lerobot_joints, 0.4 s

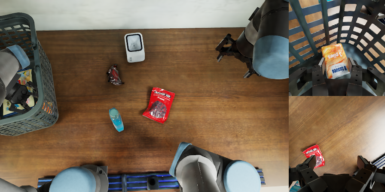R joints -203 -117 115 -89 -90 17, 332 -246 340, 1 -1 -100, -64 -77 0, 85. L joints -151 -68 113 -97 -113 145, 314 464 79, -30 -62 -73, -94 34 9, 46. Camera 19 57 894, 37 -4 -93, -4 -100 2
{"right_j1.pos": -203.1, "right_j2.pos": -116.8, "right_j3.pos": 115.1, "right_j4.pos": -89.0, "right_j5.pos": -90.2, "right_j6.pos": 16.8, "right_grip.pos": 100, "left_j1.pos": -151.1, "left_j2.pos": -68.4, "left_j3.pos": 112.5, "left_j4.pos": -96.6, "left_j5.pos": -113.4, "left_j6.pos": 145.0, "left_grip.pos": 54}

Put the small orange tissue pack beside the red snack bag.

{"right_j1.pos": -203.1, "right_j2.pos": -116.8, "right_j3.pos": 115.1, "right_j4.pos": -89.0, "right_j5.pos": -90.2, "right_j6.pos": 16.8, "right_grip.pos": 100, "left_j1.pos": -151.0, "left_j2.pos": -70.5, "left_j3.pos": 111.3, "left_j4.pos": -93.5, "left_j5.pos": -113.4, "left_j6.pos": 145.0, "left_grip.pos": 7}
